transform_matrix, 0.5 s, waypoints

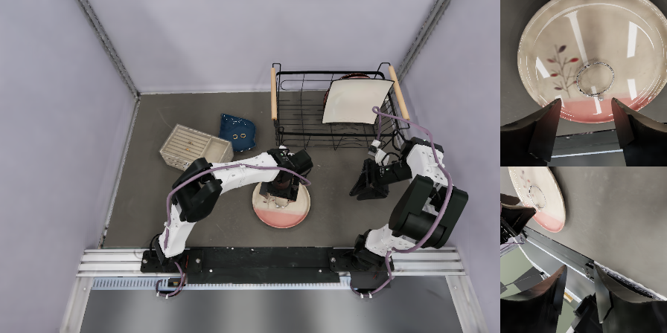R 189 -299 119, 10 61 -79, -14 -78 -62, 37. L 207 -50 54, 21 -5 -98, -25 -97 0, 69. Camera -160 18 946, 48 3 -88, 0 -100 -3
right matrix: 0.985 -0.136 0.105 0.189 -0.172 -0.776 0.607 -0.299 -0.001 -0.616 -0.788 0.119; gripper: 0.037
left matrix: 0.947 -0.245 0.205 0.207 -0.240 -0.969 -0.051 -0.050 0.212 -0.001 -0.977 0.054; gripper: 0.069

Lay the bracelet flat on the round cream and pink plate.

right matrix: 0.985 -0.136 0.103 0.189 -0.171 -0.776 0.607 -0.299 -0.002 -0.616 -0.788 0.119; gripper: 0.038
left matrix: 0.947 -0.249 0.204 0.172 -0.242 -0.968 -0.059 0.012 0.212 0.007 -0.977 0.123; gripper: 0.070
